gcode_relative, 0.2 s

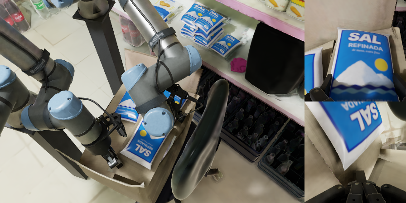R 438 -395 377, 35 -9 -93, 72 -61 33, 0. L 521 -134 376, -16 63 -76, 95 -11 -28, 87. Camera 714 -615 1222, -25 48 -84, 94 33 -9

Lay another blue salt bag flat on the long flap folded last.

T1 G91 G1 X0.0 Y0.0 Z0.0 A0.0 B0.0 C0.0 S0.3
T2 G91 G1 X1.1 Y0.1 Z2.3 A0.0 B0.0 C0.0 S87.2
